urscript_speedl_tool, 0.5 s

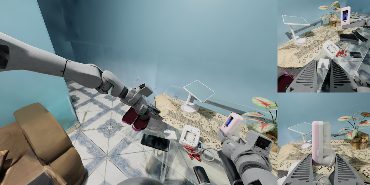R 426 432 352, 43 37 82, 84 15 -51, 73. L 117 415 472, 75 65 13, 13 6 -99, 44. Base. Camera 604, 0 50 87, 100 -1 0

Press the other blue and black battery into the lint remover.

speedl(in_tool([0.002, 0.137, -0.009, -0.19, -0.11, -0.39]), a=5) # right
rq_move(170) # right
speedl(in_tool([0.000, 0.000, 0.000, 0.00, 0.00, 0.00]), a=5) # left
rq_move(158) # left
set_base([0.000, 0.000, 0.000])
